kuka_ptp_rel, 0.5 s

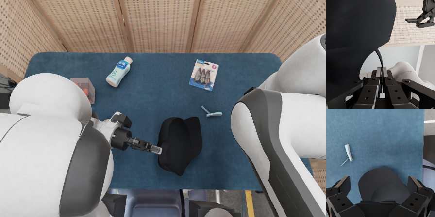R joints 0 -41 0 -153 0 112 45, 333 -249 324, 1 0 -100, -100 1 -1, 85. L joints -53 23 53 -156 -82 66 41, 252 10 206, -23 -97 7, -2 8 100, 1. Camera 145 -16 843, 38 2 -92, 7 -100 1

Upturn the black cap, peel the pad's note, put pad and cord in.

R: PTP_REL {A1 0.10, A2 4.36, A3 -0.39, A4 -0.72, A5 -0.23, A6 5.11, A7 -1.09}
R: GRIP(78.0)
L: PTP_REL {A1 0.92, A2 5.25, A3 -0.64, A4 2.11, A5 -0.39, A6 0.18, A7 2.43}
L: GRIP(14.5)
